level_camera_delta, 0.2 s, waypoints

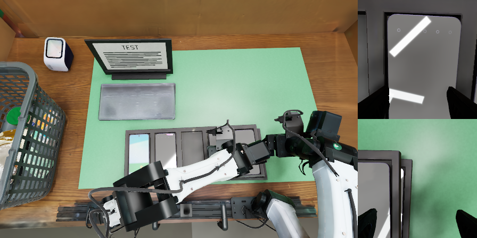R 337 675 154, -2 94 34, 100 0 6, 88. L 148 733 129, -1 94 34, 100 -1 6, 64. Camera 791, 0 94 33, 100 0 0

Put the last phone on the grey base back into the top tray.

R500500500500500500501 L505499500499501498499
